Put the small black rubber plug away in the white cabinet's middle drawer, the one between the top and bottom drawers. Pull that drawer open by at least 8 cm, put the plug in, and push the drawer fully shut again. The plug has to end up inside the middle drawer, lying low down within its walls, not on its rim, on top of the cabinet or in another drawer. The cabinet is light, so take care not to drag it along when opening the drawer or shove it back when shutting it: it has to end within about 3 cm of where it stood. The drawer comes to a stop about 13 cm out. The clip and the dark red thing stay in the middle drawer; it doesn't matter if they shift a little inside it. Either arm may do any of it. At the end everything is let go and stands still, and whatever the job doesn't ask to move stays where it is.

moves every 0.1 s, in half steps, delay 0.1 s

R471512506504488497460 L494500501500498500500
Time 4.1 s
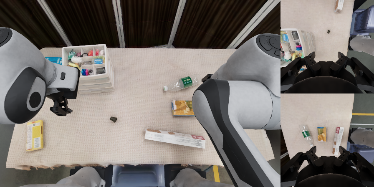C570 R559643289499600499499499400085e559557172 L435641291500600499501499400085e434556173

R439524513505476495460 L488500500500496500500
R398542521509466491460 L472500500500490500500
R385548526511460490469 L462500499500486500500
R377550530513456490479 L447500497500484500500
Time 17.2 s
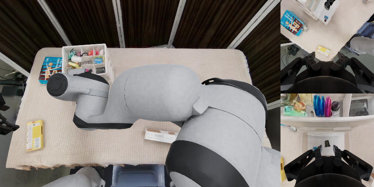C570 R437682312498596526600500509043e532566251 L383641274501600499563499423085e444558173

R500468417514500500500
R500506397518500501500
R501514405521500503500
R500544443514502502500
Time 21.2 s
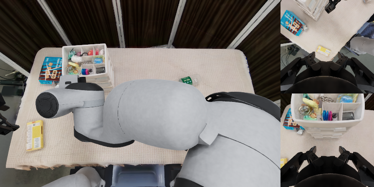C570 R435675309497591542600500508085e532562243 L383641274501600499563499423085e444558173

hold
hold
hold
hold
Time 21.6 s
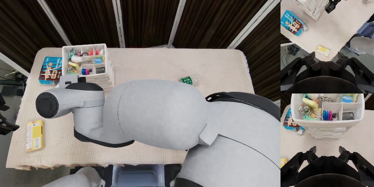C570 R435675309497591542600500508085e532562243 L383641274501600499563499423085e444558173

done
